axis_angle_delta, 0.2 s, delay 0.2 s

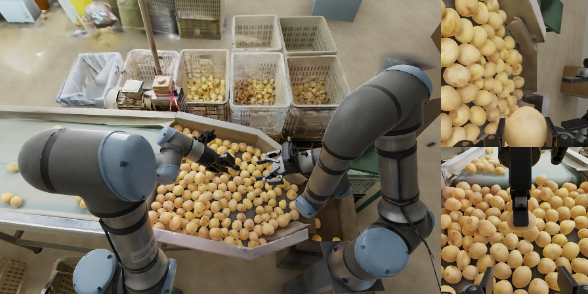R 350 -116 70, 14 85 -50, 99 -17 -1, 69. L 365 -19 61, -14 -76 -64, -11 -63 77, 44. Camera -123 36 950, 56 -1 -83, -6 -100 -3

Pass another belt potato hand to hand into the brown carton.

right position: 0.7 4.5 1.1; rotation: 0.95 -0.31 -0.07 4.7
left position: 0.0 -0.1 0.1; rotation: -0.36 -0.80 -0.49 0.1; gripper: 0.4
